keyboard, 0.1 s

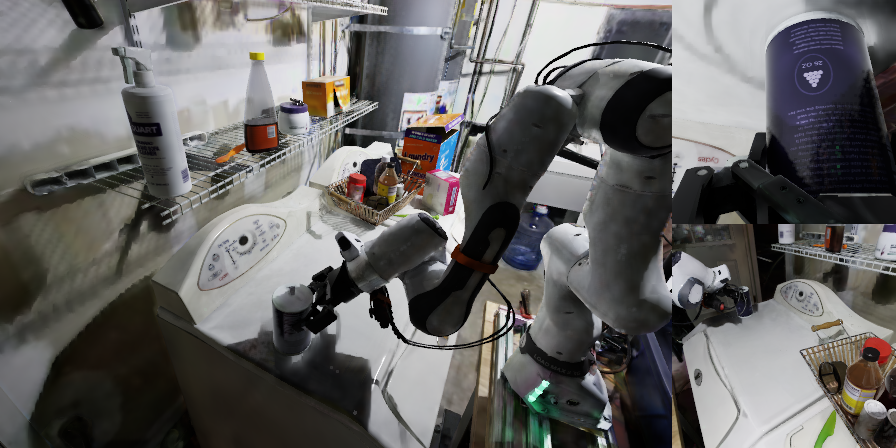R -56 532 499, -73 69 1, -2 -1 -100, 82. Camera 619, 3 52 85, 100 -5 0

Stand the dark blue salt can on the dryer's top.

-
